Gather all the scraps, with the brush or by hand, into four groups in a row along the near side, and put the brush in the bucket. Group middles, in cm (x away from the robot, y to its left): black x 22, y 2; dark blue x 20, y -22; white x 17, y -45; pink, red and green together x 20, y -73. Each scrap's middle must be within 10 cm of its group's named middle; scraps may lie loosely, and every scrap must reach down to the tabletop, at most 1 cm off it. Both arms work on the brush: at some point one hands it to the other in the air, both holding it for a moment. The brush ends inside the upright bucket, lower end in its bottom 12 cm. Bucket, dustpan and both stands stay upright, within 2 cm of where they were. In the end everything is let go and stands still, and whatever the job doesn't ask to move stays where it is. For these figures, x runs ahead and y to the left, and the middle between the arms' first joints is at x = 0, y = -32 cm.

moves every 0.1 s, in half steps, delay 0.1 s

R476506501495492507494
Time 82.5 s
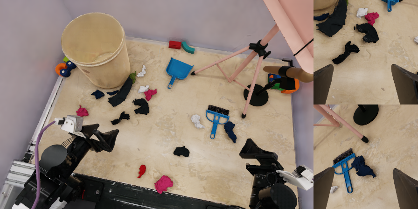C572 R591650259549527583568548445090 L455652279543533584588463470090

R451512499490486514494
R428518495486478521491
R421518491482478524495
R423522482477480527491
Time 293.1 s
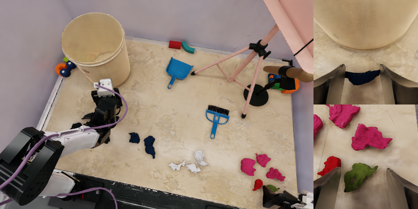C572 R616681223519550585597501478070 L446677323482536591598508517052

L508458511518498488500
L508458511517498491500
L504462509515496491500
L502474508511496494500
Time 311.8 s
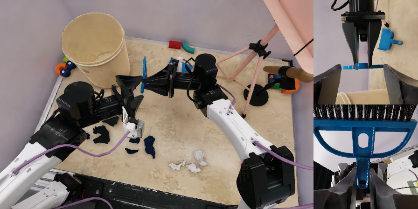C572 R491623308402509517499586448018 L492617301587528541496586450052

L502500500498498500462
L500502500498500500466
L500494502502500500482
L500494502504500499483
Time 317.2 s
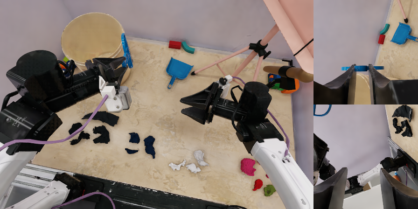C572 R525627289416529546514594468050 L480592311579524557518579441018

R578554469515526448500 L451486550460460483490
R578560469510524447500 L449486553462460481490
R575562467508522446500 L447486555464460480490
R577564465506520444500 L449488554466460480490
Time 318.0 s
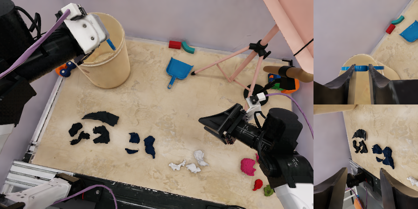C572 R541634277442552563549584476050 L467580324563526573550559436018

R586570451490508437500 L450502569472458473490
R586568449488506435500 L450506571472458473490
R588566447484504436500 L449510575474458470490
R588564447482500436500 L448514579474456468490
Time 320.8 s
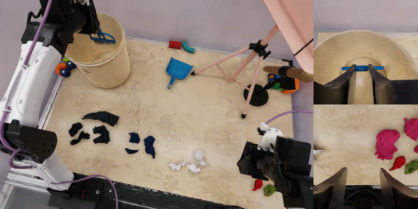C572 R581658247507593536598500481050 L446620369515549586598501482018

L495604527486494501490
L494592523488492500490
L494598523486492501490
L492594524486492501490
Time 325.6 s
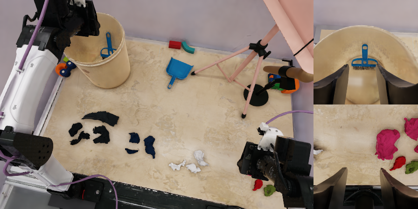C572 R581658247507593535598500481050 L443617364513548587599500485041

L490448416512500498500
L492452428512500498500
L495454442514500497500
L497448454516502499500
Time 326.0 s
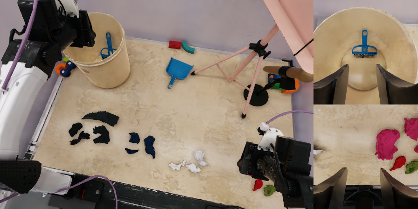C572 R581658247507593535598500481050 L442615352513548587599500485041

L497450462516500499500
L496452466514500499500
L496452470514500497500
L497454472514500497500
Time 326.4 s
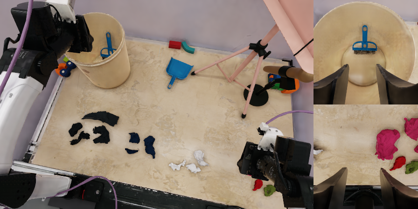C572 R581658247507593535598500481050 L441614347513547587599500485041

L499458472512502498500
L499458472512502498500
L499458476512502498500
L500460480512500500500
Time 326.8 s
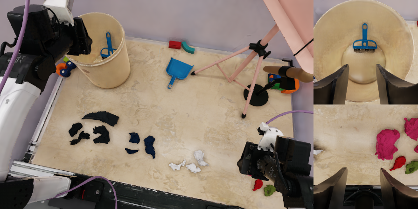C572 R581658247507593536598500481050 L441613345513546588599500485041

L501460485512500500500
L502462487512500498500
L500462490512500498500
L498462490512500498500
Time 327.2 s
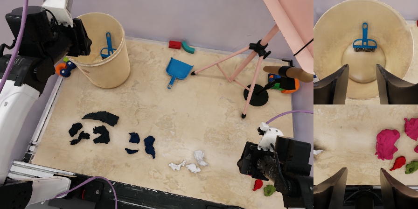C572 R581658247507593536598500481050 L440613344513546588599500485041

L500462490510502498500
L501472494508502498500
L502488498
hold
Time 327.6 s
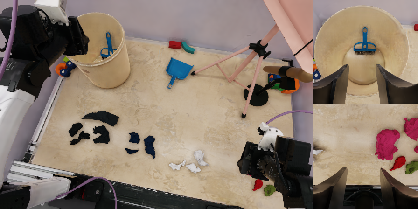C572 R581658247507593536598500481050 L440608342513541590599500485041

L501506504
L501506504
L501506504
L503506504
L503506504
L502506502
L500504502
L500506502
L500504502
L502504502
hold
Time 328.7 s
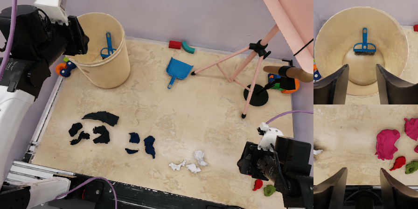C572 R581658247507593536598500481050 L440608342513541590599500485041

hold
hold
hold
hold
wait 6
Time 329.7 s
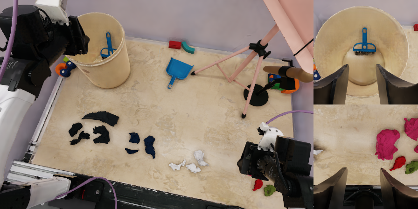C572 R581658247507593536598500481050 L440608343514542590599500485041

hold
hold
hold
hold
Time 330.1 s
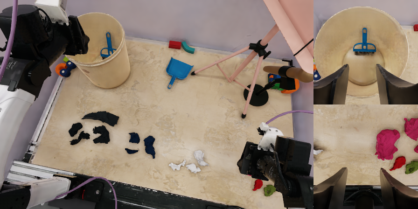C572 R581658247507593536598500481050 L440608343514541590599500485041

done
